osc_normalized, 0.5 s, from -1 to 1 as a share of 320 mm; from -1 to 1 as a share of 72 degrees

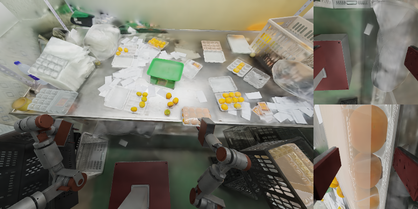R 533 -472 72, 67 -8 -74, -74 8 -67, 56. L 478 414 16, 2 -2 -100, 100 -2 2, 84. Camera 333 -175 764, 46 -1 -89, -2 -100 0

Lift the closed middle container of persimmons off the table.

[0.007, -0.011, -0.007, -0.017, -0.133, -0.005, -1.00, 0.000, 0.000, 0.000, 0.000, 0.000, 0.000, -1.00]
